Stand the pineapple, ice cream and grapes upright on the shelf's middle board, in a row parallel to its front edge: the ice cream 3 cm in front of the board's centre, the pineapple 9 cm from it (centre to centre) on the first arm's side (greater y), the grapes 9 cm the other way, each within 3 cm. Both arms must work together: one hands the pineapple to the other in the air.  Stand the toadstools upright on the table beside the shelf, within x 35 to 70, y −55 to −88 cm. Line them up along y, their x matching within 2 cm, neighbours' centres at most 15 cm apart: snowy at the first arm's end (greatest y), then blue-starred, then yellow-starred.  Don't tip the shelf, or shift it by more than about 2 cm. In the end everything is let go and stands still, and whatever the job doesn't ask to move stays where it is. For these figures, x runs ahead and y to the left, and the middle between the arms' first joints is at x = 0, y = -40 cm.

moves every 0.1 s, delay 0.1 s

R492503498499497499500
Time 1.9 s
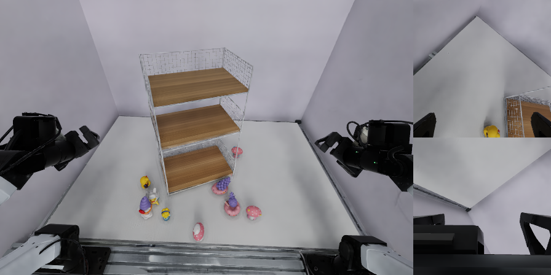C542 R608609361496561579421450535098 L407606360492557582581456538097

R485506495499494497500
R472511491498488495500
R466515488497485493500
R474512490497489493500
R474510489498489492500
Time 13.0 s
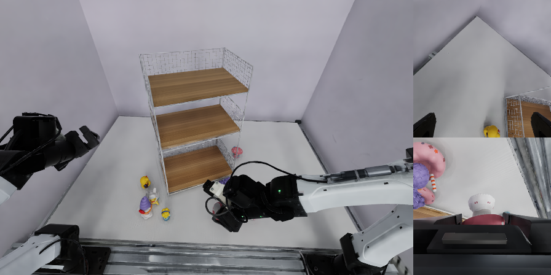C542 R517641324451582531445499416053 L407606360492557582581456538097

R531497513499498498490
R531497515499497498490
R538498520499498498490
R529497514
R526498515499497499490
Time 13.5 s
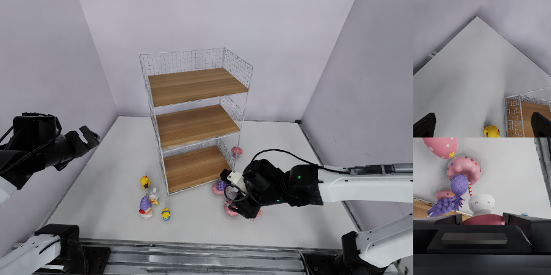C542 R530639332453582532443500418053 L407606360492557582581456538097

R526501517499496499490
R533504524498497498490
R526503517
R521502517499496500490
R519505519499495500490
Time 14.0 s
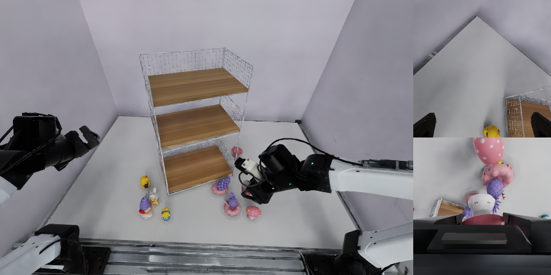C542 R541638342455583533441500419053 L407606360492557582581456538097

R524507527499496500490
R519506521500497500490
R514509520499495500490
R512511523499495501490
R515513532499496501490
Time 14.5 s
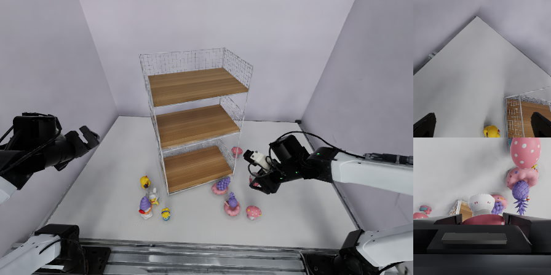C542 R550639352456583534440501420053 L407606360492557582581456538097

R510508528500497502490
R505503530502495503490
R503499535503495505490
R507498545504496505490
R504498536504497504490
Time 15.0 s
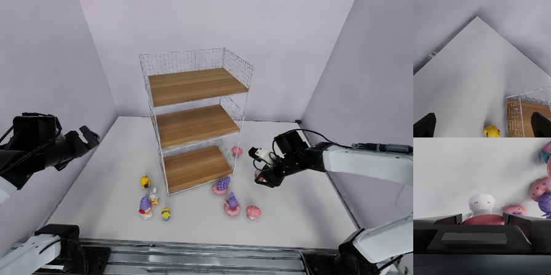C542 R558645362458585532439499421053 L407606360492557582581456538097

R503500534504496504490
R503501536503496504490
R507503545503497504490
R505502537503497504490
R504505534503496504490
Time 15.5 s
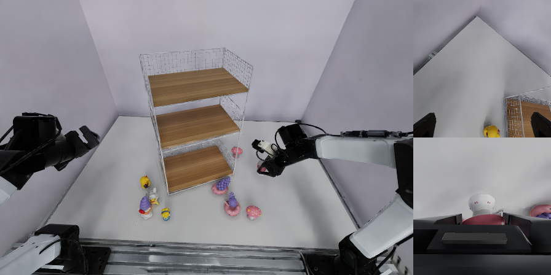C542 R564648376458585533438500422053 L407606360492557582581456538097

R503508533503496504490
R503508534503497504490
R502513529503497504490
R499516520503497504490
R495517515503497504490
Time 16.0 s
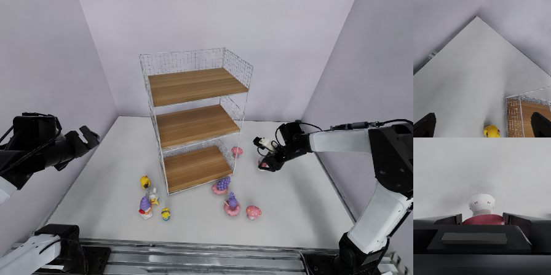C542 R567654385458585533438500421053 L407606360492557582581456538097

R495519513503497504490
R495515509503497504490
R496512506502498504490
R497509502501498504490
R498507501500498503490
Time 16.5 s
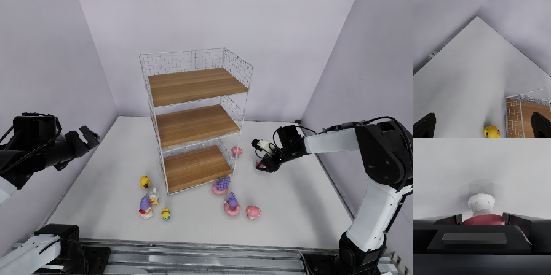C542 R567659388457583535439502421053 L407606360492557582581456538097

R498507499499498503490
R498507498499498503490
R498507498499498503490
R498507498499498503490
R499506498498499502521
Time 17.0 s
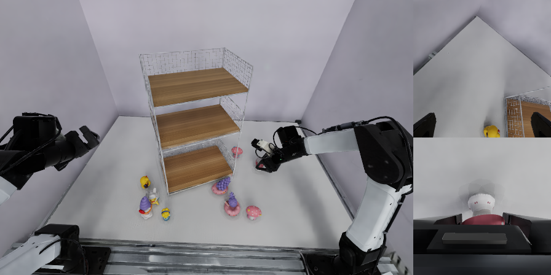C542 R566659389456582536439502420053 L407606360492557582581456538097

R499503498499499501521
R499499499500499501520 L505503499498502502500
R500498500 L510507498496505503500
R503493498 L520514495493509506495
R506489496 L526520492490512509495
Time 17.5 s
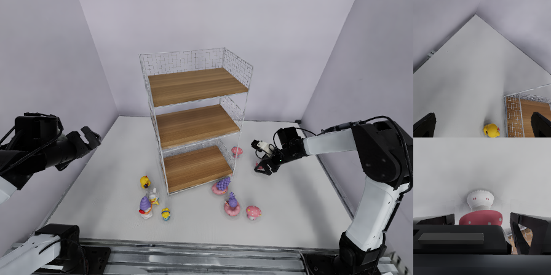C542 R566660388454582534441500420072 L409607360494558582583457536097

R510476490 L529524488488515511492
R513463485 L527527485487514513495
R512460485 L517523487490510511500
R509460479500500499500 L518524483490511512492
R505468471498499498500 L518526480491512512492
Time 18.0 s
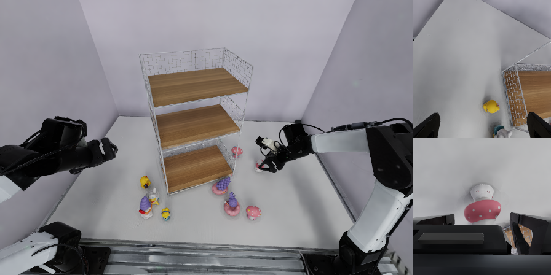C542 R569653387454581536440501420072 L423613356505567574592468522088

R503479472496499498500 L513522483492510511495
R498486463496498497500 L513523482492510511491
R493491457496498496500 L510521483493509510491
R490494449495498495500 L513523480493511511494
R488493448496498494500 L516524478493512510500
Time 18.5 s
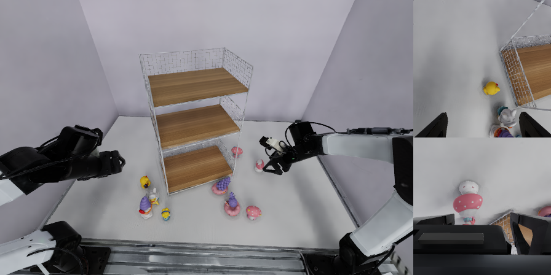C542 R569647376453582533443500418072 L431620350511573567597478508073

R489494452497500494500 L514523478494511510500
R491498452496502493500 L512523478494510510500
R496501463496503494500 L506518484496506508500
R497501464496504494500 L506517484496506508500
R496501463497504494500 L507518483496507508500
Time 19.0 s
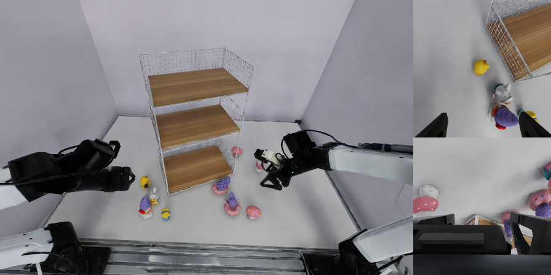C542 R562645359454584527448499414072 L439626342517578560599487490073

R494502457497503493500 L511520479496509508500
R495500464498503494500 L507518483496507507500
R498501467498504493500 L505517484496506507500
R499503469497505493500 L504516486497505507500
R499504467497505493500 L506516485497506507500
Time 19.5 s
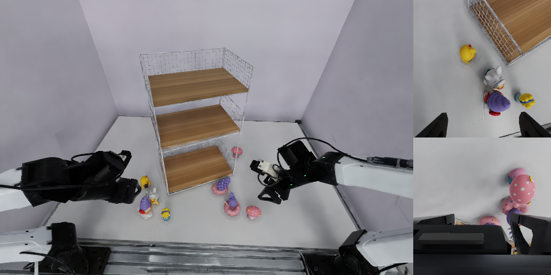C542 R557646345456587524451499413072 L446631335520582554597491477073

R500503470498504494500 L505516485497506507500
R503501478499506494500 L502512490498503506500
R505501483499506495500 L500510492499502505500
R505501486500506495500 L499509494500502505500
R506502488500505495500 L498508495500501504500
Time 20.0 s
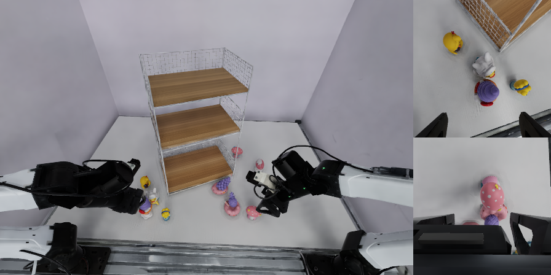C542 R553646335458588520452497412072 L450636330521585548594495468073

R506501490500504495500 L497508496500501504500
R506500491501504495500 L497506497500500504500
R506500491501504495500 L498506497500500504500
R505500490501504496500 L499506497500501504500
R506500493501504496500 L498505498
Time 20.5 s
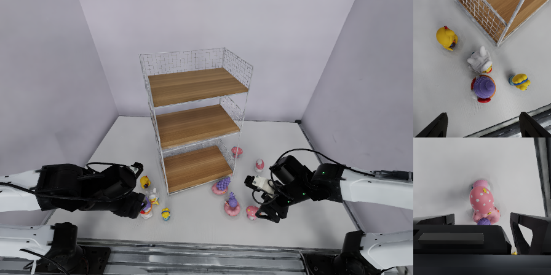C542 R552647331460589519452497412072 L451637328521586546593497464073

R508500496501504496500 L497503499
R508499499502504496500 L496502500
R508499500502504496500 L496502501
R508499500502504497500 L496502501
R508499500502503497500 L496502501
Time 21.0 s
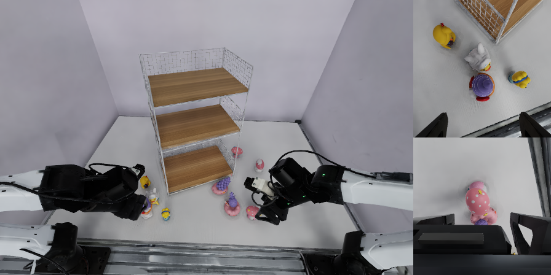C542 R552647330460590519451497413072 L451638328520587545593498463073

R507499500501503497500 L496502501
R505500500501502498500 L496502501
R503501500 L497501500
L498501500
hold
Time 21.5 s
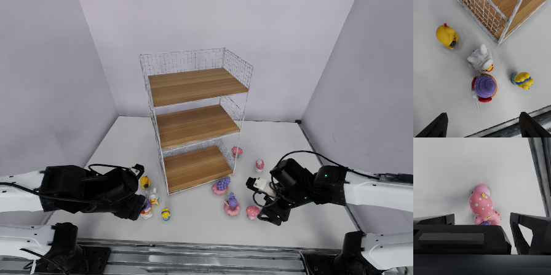C542 R554647330463591522449500414072 L451638328519586547593499464073

hold
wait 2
R489506506502500503500 L508507507501501497500
R480513513504500506500 L518514514503503494500
R476524515503500505500 L520523520503503494500
R477532515502500503500 L521525522503503495500
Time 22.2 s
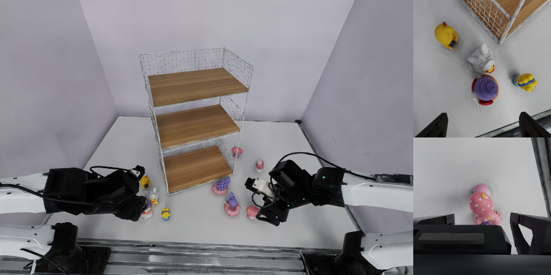C542 R553650331463590522449500414072 L451642329518586548594500465073

R481528511501500502500 L518521518501503496500
R486522508501500502500 L515516513500503496500
R489512507502500502500 L513507509500503495500
R492508505501500501500 L510504506500502496500
R494505504501500501492 L508502503499503497491
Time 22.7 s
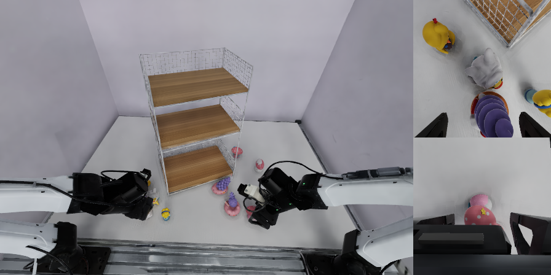C542 R549660332464591521449499414072 L452651334515586548594502466073

R496504503501500500492 L507501501499503497491
R497503503501500501494 L506500501499503497490
R497503502 L506499501499502497495
R497503502 L507499501499502497493
R497502502 L507498501499502497500
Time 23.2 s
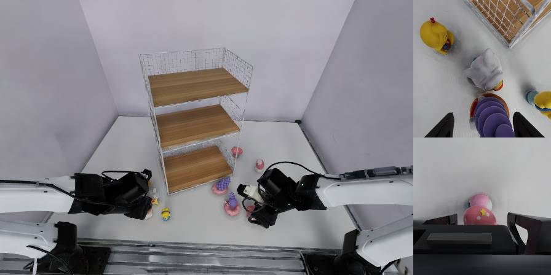C542 R549660332464591522449500414065 L452652334515587548594502466060

R497502502 L507498501499502497500
R498501501 L506498501500502497500
L505498501
L504498501
R500500500499500499460 L502499500500501500460
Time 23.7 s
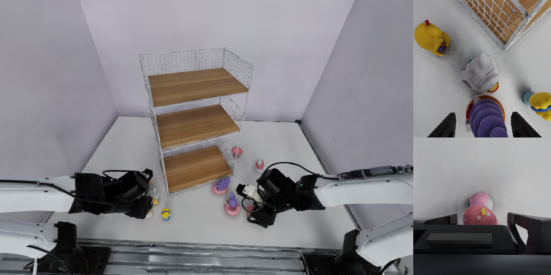C542 R548661333463590522449500414065 L454652335518586547593500464057

R500500500499500499460 L500499500500500500460
R500500500499500499460 L500499500500500500460
R500500500499500500462 L500499500500500500467
R500500500500500500462 L500499500500500500467
R500500500499500500462 L500499500500500500467
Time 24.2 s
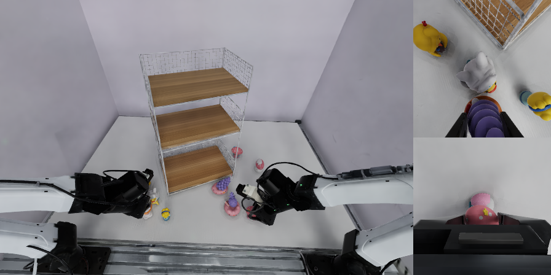C542 R548661333463590522449500414039 L454652334519586547593499464034

R500498500 L499498500
R500497500 L499497500
R500488500 L499488500
R500478500 L499478500
R500467500 L498468500
R499458501 L500460502
R499459501502500502490 L499465501
